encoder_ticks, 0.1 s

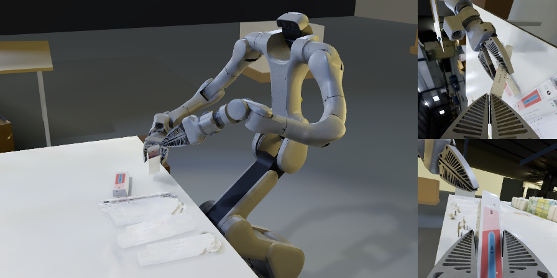R joints -77 -42 -24 -83 31 15 39, 347 -74 113, 57 81 -11, 82 -56 16, 54. L joints 61 38 17 -103 40 -43 -50, 334 -2 202, 45 -75 -49, -6 52 -85, 2. Base. Camera 1161 1427 816, -55 -76 -34, -81 58 0
1172,1571,1772,1101,2403,2223,2491,54,2736,2475,2246,880,2500,1558,1483,2,0,0,2048

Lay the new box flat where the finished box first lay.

1171,1566,1775,1090,2407,2214,2489,44,2776,2468,2227,896,2500,1558,1540,0,0,0,2048
